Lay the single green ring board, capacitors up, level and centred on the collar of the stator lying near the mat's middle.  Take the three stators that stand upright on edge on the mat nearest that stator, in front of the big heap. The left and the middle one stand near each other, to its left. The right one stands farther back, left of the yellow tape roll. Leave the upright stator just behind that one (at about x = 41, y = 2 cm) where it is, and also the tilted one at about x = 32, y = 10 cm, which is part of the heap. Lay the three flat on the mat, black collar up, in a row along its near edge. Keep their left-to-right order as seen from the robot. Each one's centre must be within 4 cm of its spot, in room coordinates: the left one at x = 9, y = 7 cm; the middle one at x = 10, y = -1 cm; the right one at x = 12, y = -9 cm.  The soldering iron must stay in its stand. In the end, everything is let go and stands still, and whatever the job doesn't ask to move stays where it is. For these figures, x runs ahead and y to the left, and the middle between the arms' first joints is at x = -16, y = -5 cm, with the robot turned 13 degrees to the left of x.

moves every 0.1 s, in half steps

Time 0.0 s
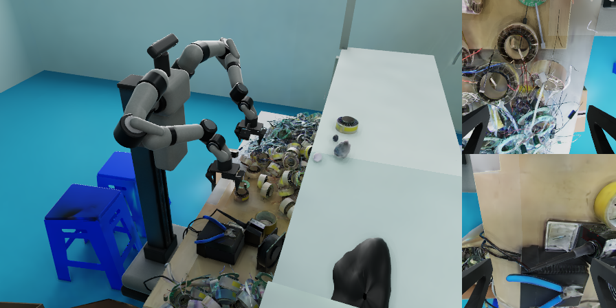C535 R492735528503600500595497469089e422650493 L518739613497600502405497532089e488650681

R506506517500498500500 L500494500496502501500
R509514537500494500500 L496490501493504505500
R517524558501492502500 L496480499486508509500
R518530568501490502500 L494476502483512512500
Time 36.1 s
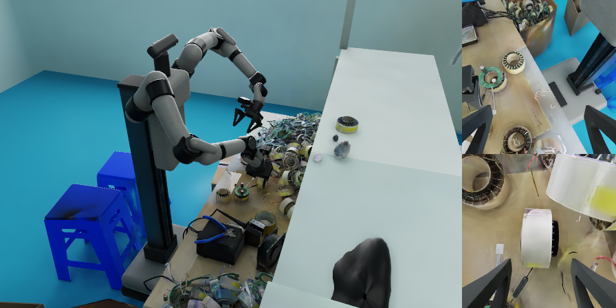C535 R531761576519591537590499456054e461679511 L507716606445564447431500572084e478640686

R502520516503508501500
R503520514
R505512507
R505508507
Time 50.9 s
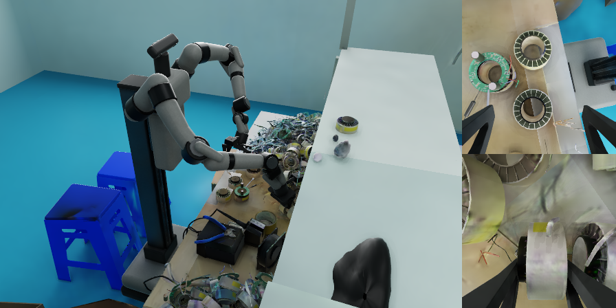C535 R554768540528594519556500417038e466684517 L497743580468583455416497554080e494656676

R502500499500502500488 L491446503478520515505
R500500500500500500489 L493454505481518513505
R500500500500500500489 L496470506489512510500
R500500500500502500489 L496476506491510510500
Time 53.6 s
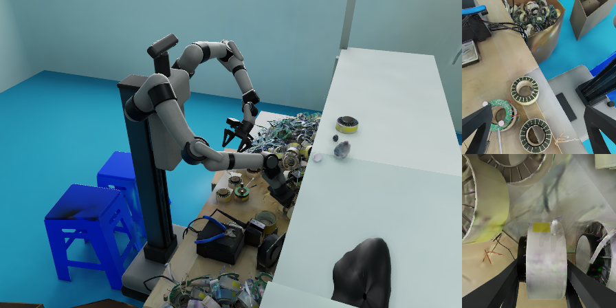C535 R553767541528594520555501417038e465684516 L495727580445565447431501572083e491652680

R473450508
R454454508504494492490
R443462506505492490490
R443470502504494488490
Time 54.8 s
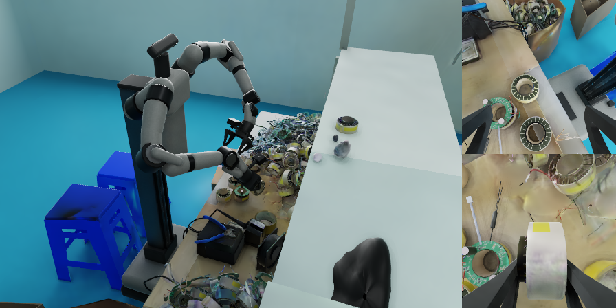C535 R521750548543583536565499424038e432674494 L495727580445565447430500572084e491653679

R454488502504496492490 L499502492
R450474514508492486490 L503502490
R431472516510490486490 L503504490
R454488502505496492490 L504502492
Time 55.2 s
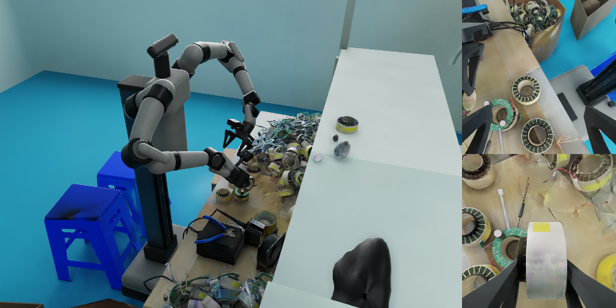C535 R510747550547578542568499426038e423668491 L495727579445564447431501572084e491653679

R455486504505498492490 L503504490
R447476513510496486490 L505506490
R442476517511496490490 L505506490
R458492501511506500490 L508508486
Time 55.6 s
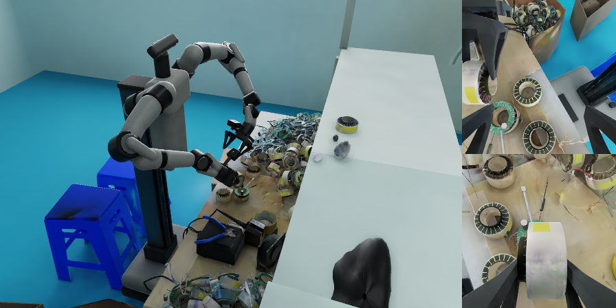C535 R501744552551572547568500427038e415662491 L496728578445564447431501572084e492655678

R474490503517514506490 L510512481
R484492510524522513490e497478503 L510514475
R490498508525524516490e506484504 L511516472
R503496497523524515490 L512518470
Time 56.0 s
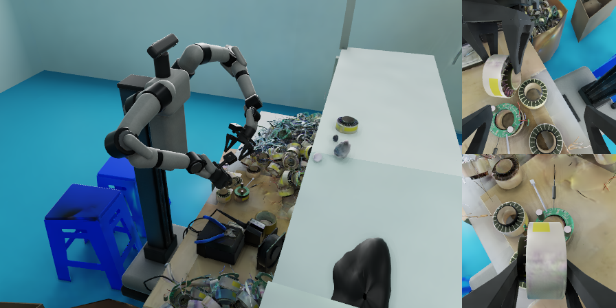C535 R495746553549571551554521419038e413659491 L497730574444564447431500572084e495658675

R514486497521526511490 L512518470
R505494502523526515490 L511518471
R504496501523526515490 L512518470
R502498499523526515490 L509516473
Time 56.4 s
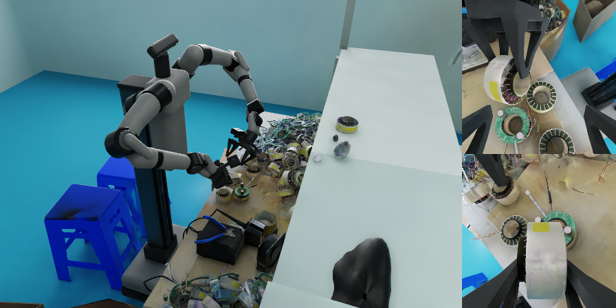C535 R496744554551568553536539415038e413659491 L499733569444563447431500572084e498662672

R499502498523526515490 L506516475
R501500497523528515490e505492502 L504518477
R502500495521528516490e505490502 L506518476
R502500495521526516490 L506518476
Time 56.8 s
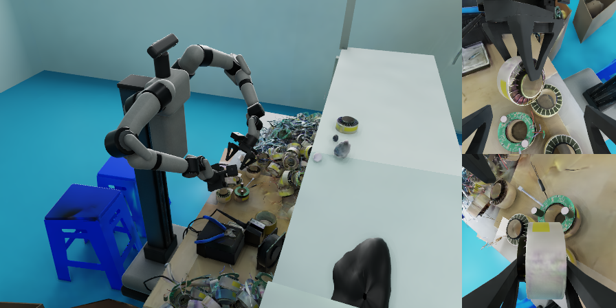C535 R493747553551567553511556418038e413659492 L498735565443563447431499573084e500665669

R513490500521524511490 L508516476
R509494501514514508490 L508512482
R506496498514516508490 L507510485
R504498499517522513490 L508512486
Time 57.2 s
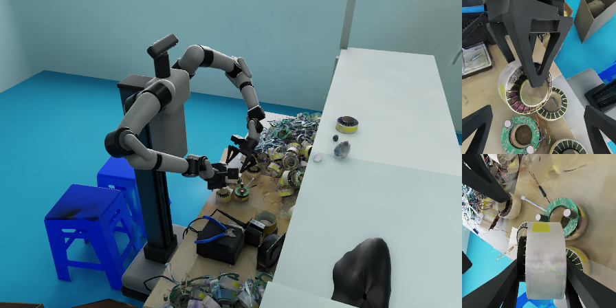C535 R494746554553565555496566425038e413659492 L499737562443563447432500573084e501668667

R504500499514518508490 L507510489
R504498499514518510490 L503508490
R502498499520522514490e505490502 L503508490
R501500496521526516490e505490502 L503510490
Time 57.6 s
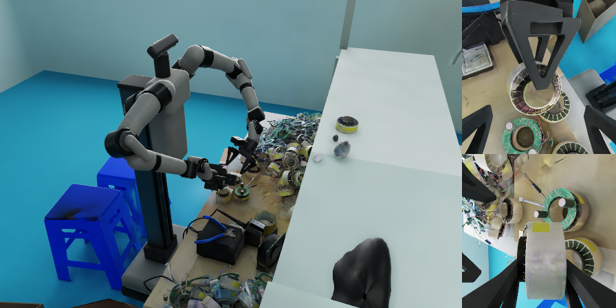C535 R492748554553565555477573436038e413660492 L498738561443563447431500573084e501669666

R502500495521526516490 L501510491
R513490500523526511490 L502512493
R507494502522524513490 L502512493
R506494500516518509490 L502510495
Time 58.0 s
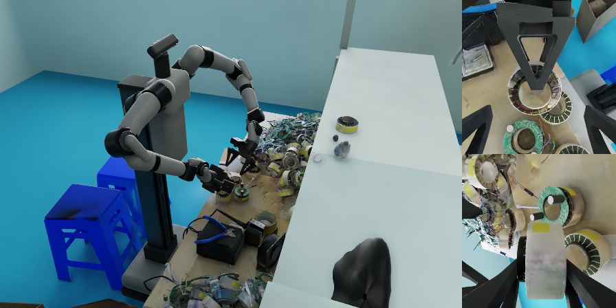C535 R492748553555563555459578452038e413659492 L498739560444563447431500573084e501670665

R504496501510512505490 L502506495
R506494498504508501490 L505506496
R508492499 L505504496
R509492501 L503504497
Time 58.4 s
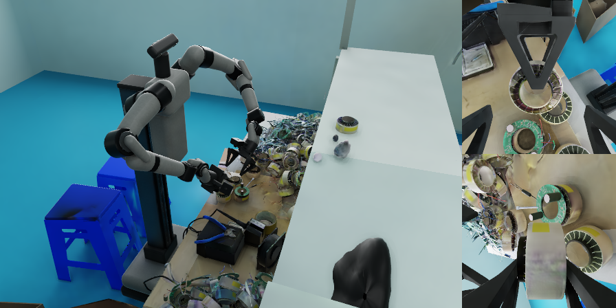C535 R492748553556563555455578457038e413660492 L498739560444563447431500572084e502670665

R506494500 L503506497
R506492500 L503504497
R507492502
R506494500
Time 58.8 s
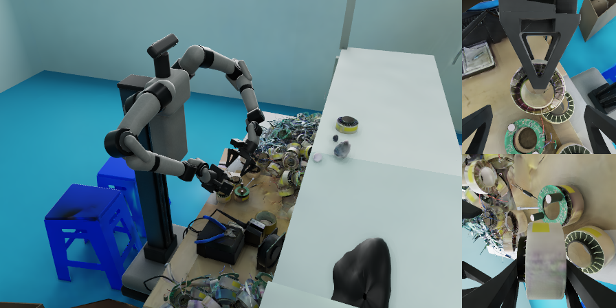C535 R492748554556562554455578457038e413660492 L499739560445564447431500572084e502670665

R504496501
R504496501
R502498499
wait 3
L496508495
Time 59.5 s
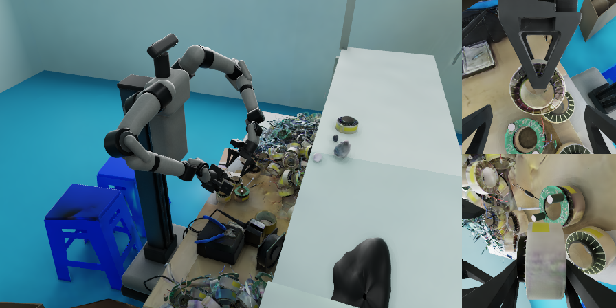C535 R492748554557562555455579457038e413660492 L499740560445564447431500572084e502671665

L490514491
L480530480
L472542476
L468542476
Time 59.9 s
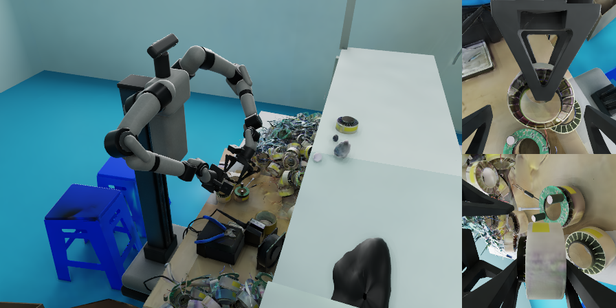C535 R492748554557562554455579457038e413660492 L495745556446565446430501572084e502675662

L470534477
L481522483
L486514490
L495508498501500502467
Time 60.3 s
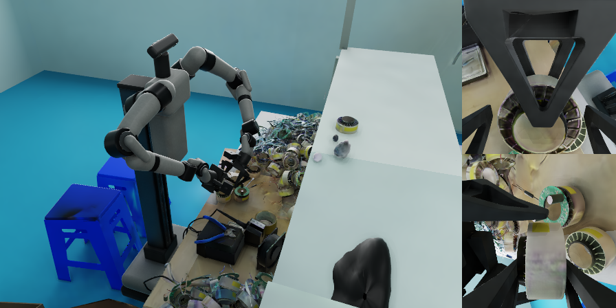C535 R492748554557562554455579457038e413660492 L492749553445564446431501572077e503679659

L498504501500498500467
L499502503500500500480
L501502502500498500486
L501502502500500500486
L501502502500500500486
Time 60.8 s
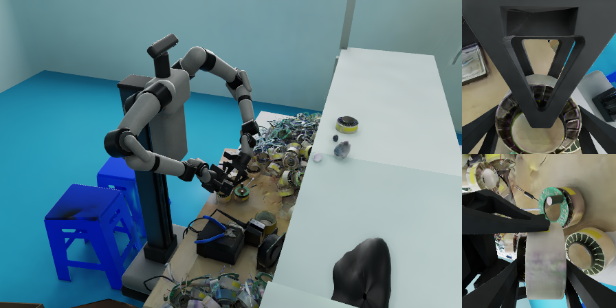C535 R492748553557562554455578457038e412660492 L492749553445564446430501572066e503679659

R501500502500498500518
R501500502500498500518
R498502501500500500515
hold
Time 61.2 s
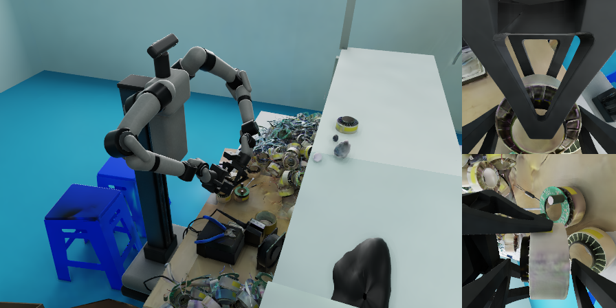C535 R492748553557562555456579457054e412659492 L492750553445564446430501572066e502679659

hold
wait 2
R493492492
R484486487
R470472470
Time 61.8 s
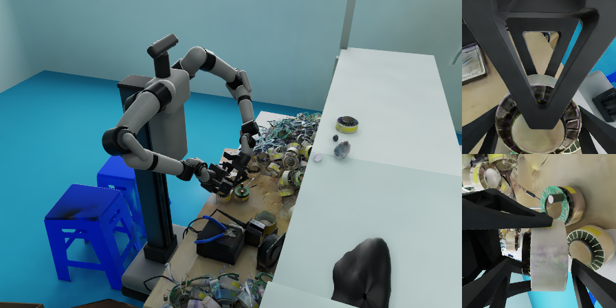C535 R491746552557561555456579458054e411657492 L492750553445564446430501572066e502679659

R462460459
R471466462
R480468456 L497502497503500497490
R482462451 L496506495506500494490
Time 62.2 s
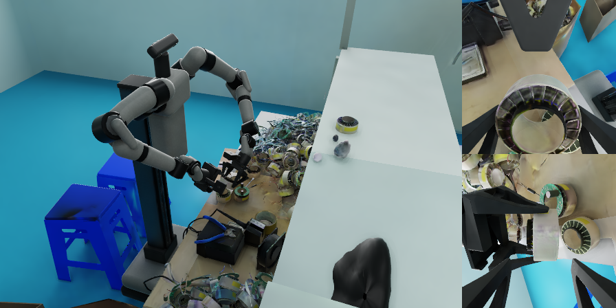C535 R485739545556561555455579458054e404646495 L491750553446565447430500572066e503679659

R487458441 L494508496510498492490
R495456434 L491506486512500487490
R495456434 L489510483515500482490
R497458427 L488510479516500479490
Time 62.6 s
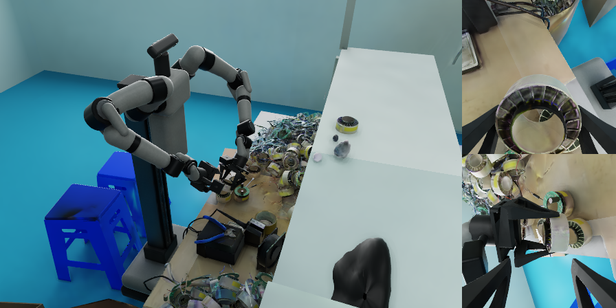C535 R483730534556561556456579458054e400637498 L490753552452575454430499571066e504678655

R499474449 L492504484510500488490
R498472454 L492504484510500486490
R495464446 L493512486517500481490
R499458432 L484512480517502481490
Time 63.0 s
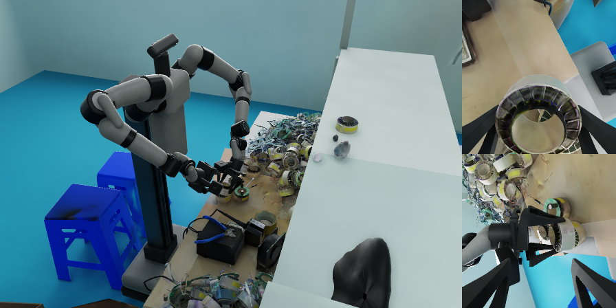C535 R483723525556561556456579458054e397633500 L488756550460583462430499571066e506678649

R498468443 L482510473519502476490
R496474461 L484516474523500470490
R500484477 L478516470525502470490
R500492487 L482514468523502470490
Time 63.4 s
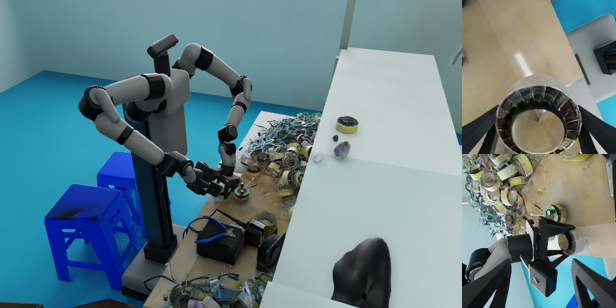C535 R482720519556561555456579457054e396630501 L484760546476594478430499572066e507679635

R500498494 L489526474517500477490
R501498496 L491536480511500483490
R501498496 L499526492507498491490
R500498494 L497524497
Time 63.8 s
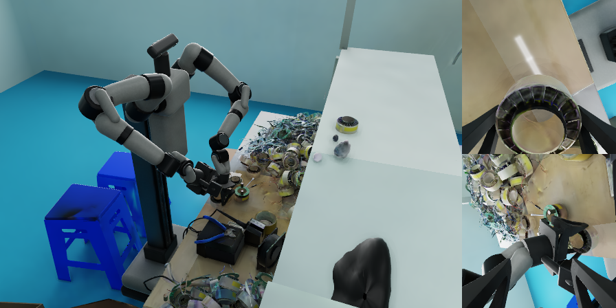C535 R482719518556561555456579458054e396630501 L482766543484598485430499572066e506682625

R501498496 L501524497
L504528499
L499518496
L495512493497504499504
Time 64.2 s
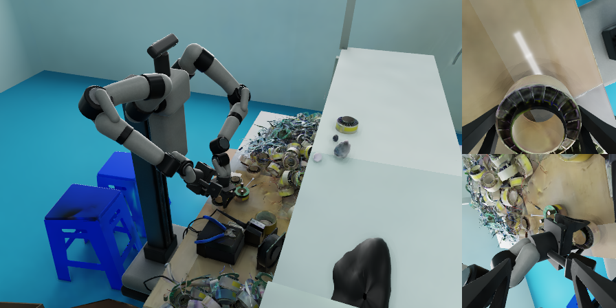C535 R482719518557561555456579458054e396630501 L484771544486598487429499570066e505684624

L494510489
L494512489
L492510490
L492506490
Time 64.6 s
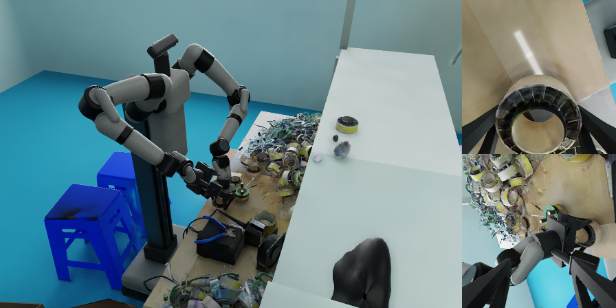C535 R483719518557561555456579458054e396630501 L484773544486598487429499571066e505685624

L492506490
L491508488
L494506489
L494504494496502501514
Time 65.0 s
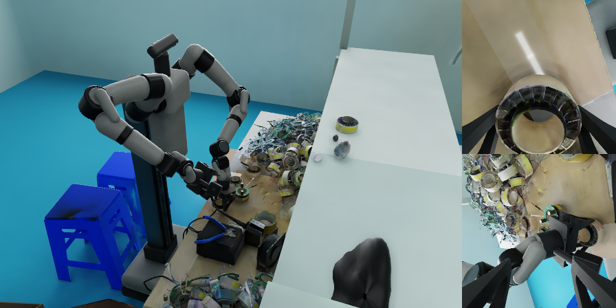C535 R482719518557561555456579458054e396630501 L484774543486598486430500571067e505685623

L494504496
L494504496498502501496
L496500495498502501488
L496500495498502501492
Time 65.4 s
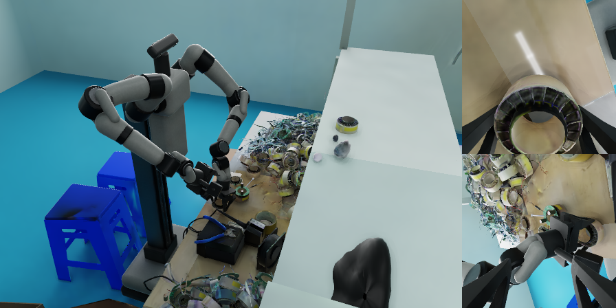C535 R483719518557561555456579458054e396630501 L483774543486598486429500571066e504686623

L494500496
L497500497
L497500497
L497500497498502501515
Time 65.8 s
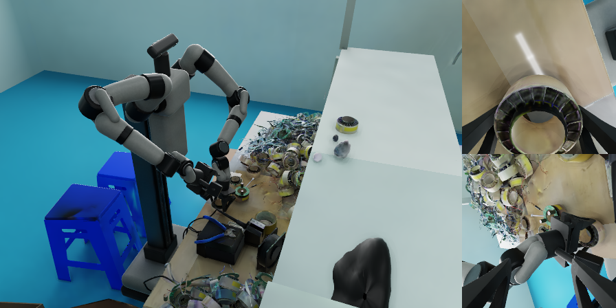C535 R483719518557561555456579458054e396630501 L483774543486598486430500571068e504686623

L497500499500500500515
L500500500500500500510
hold
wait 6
L503490503
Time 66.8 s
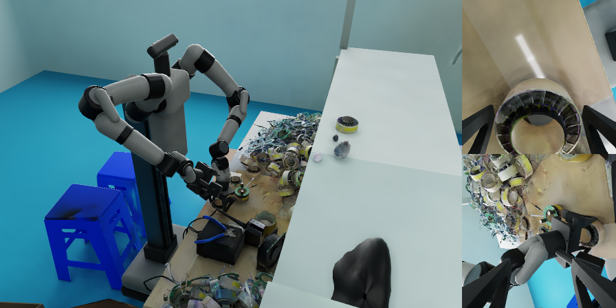C535 R483719518557561555456579458054e396630501 L482774542485598485430500572080e505685624

L504478505
L507450508
L516432515
L521414522504496499500
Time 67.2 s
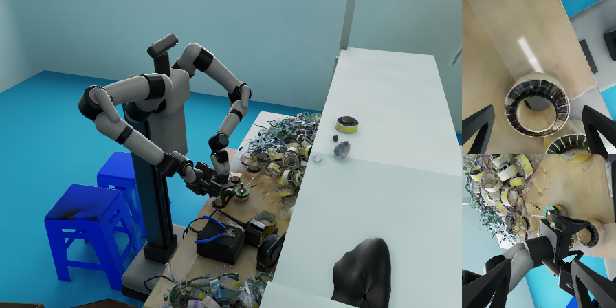C535 R483719518557561555456579458054e396630501 L482764543485597483432502574080e507680626

L524408525504494499500
L517430524506494498500
L518452519506496498500
L508480516504496501500
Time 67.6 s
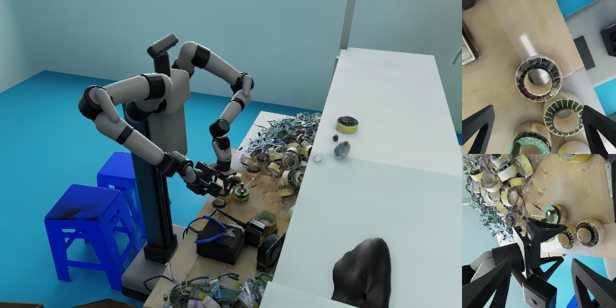C535 R483719518557561555456579458054e396630501 L484751545486598483432503573080e509672629

L505492513505496502500
L505498509504496501500
L505498507
L505498507
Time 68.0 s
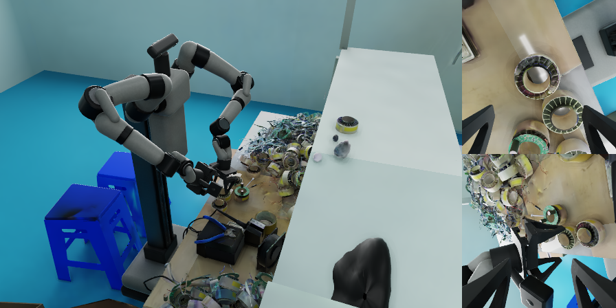C535 R483719518557561555456579458054e396630501 L485751546486598484432502573080e509671630

L505500507
L504498505
L503498503
hold
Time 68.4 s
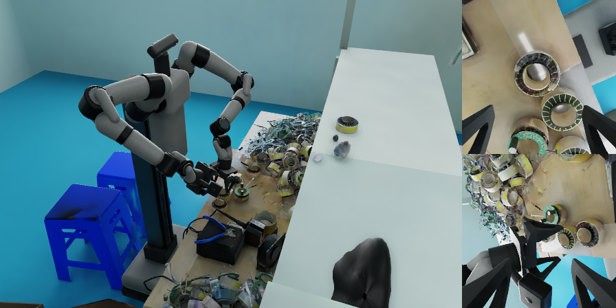C535 R483719518557561555456579458054e396630501 L485751546486598485431502572080e509671630

hold
hold
hold
hold
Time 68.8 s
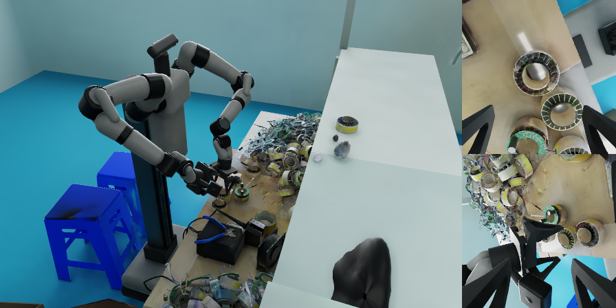C535 R483719518557561555456579458054e396630501 L485751546486598485431501572080e509671630

hold
hold
hold
hold
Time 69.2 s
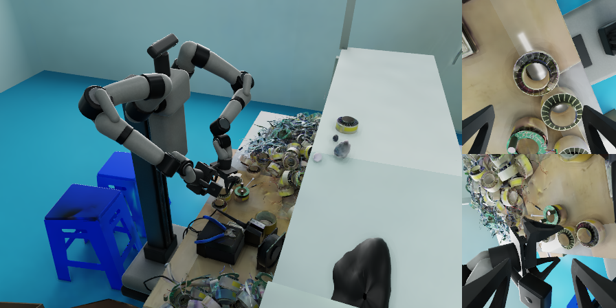C535 R483719518557561555456579458054e396630501 L485751546486598485431501572080e509671630

hold
hold
hold
hold
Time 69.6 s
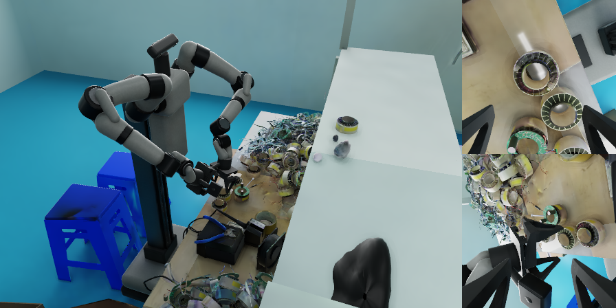C535 R483719518557561555456579458054e396630501 L485751546486598485431501572080e509671630

done
